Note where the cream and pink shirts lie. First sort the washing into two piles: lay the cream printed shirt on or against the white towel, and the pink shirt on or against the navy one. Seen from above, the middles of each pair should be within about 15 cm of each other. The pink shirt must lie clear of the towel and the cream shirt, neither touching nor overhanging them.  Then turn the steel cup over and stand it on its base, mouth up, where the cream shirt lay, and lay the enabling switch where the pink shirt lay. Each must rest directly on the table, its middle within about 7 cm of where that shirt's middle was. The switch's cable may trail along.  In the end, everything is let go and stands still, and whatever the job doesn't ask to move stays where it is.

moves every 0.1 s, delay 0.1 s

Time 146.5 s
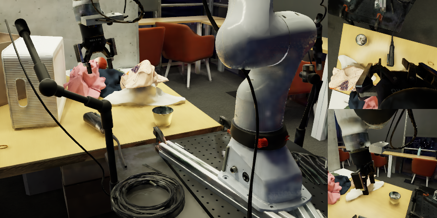C523 R445575523517597484421504438075e521466464

R503498489494498502500
R502499489494499502500
R502498490494499502500
R501498490494499502500
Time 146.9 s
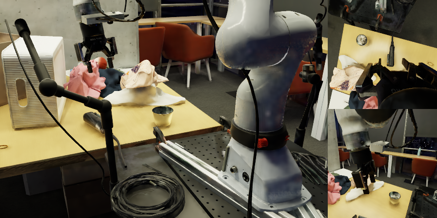C523 R446575522517597483422503438075e522466464

R501498492496499502500
R501498495
R501498496
R500499498
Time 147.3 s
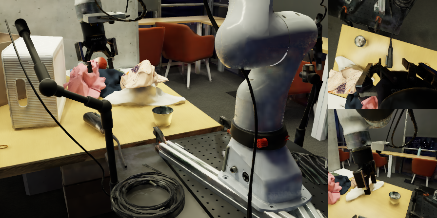C523 R446575520516597480422500437075e522466464

hold
hold
hold
hold
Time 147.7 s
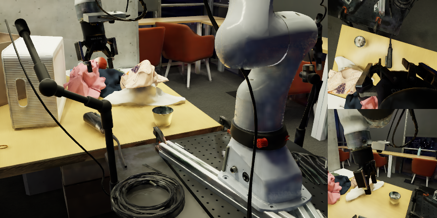C523 R446575520516597479422499437075e522466464

hold
hold
hold
hold
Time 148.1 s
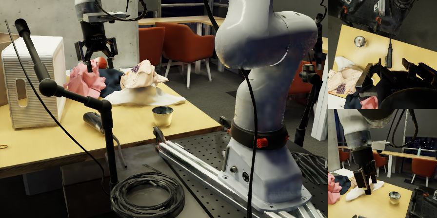C523 R446575520516597479422499437075e522466464

hold
hold
hold
hold
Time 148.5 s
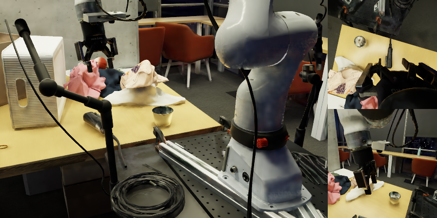C523 R446575520516597479422499437075e522466464

hold
hold
hold
hold
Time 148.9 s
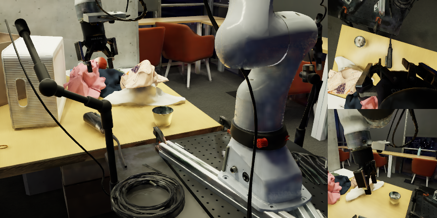C523 R446575520516597479422499437075e522466464

done
